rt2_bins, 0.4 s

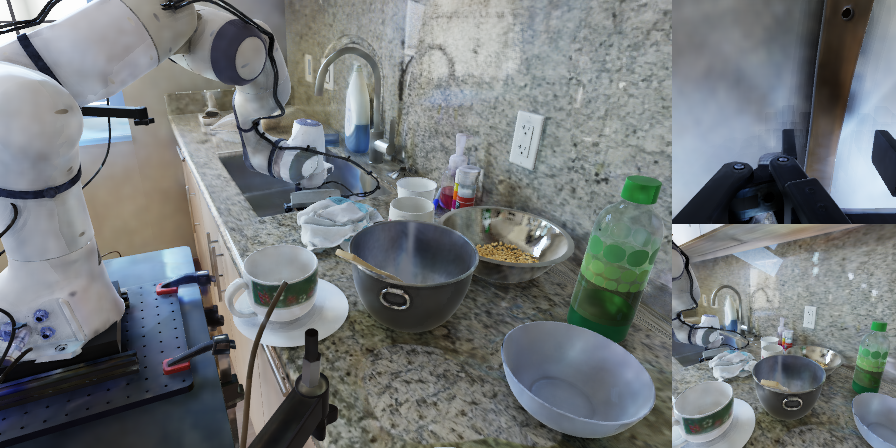R 545 437 24, 3 17 -98, -98 20 1, 50. Camera 160 -680 631, 35 82 -45, 92 -39 0

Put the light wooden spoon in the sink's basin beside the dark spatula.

0 128 128 128 128 128 128 114
